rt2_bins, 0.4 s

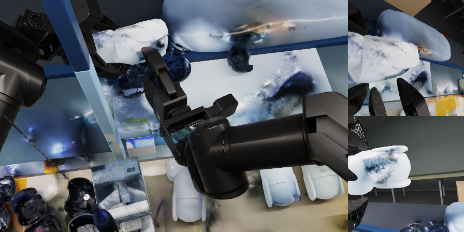R 663 5 338, 93 34 -11, -15 9 -99, 92. L 703 40 337, 30 -68 -67, -95 -18 -24, 88. Camera 195 -4 1014, 43 -6 -90, -14 -99 0

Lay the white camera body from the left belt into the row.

0 129 133 134 121 123 134 0 128 128 128 128 128 128 126
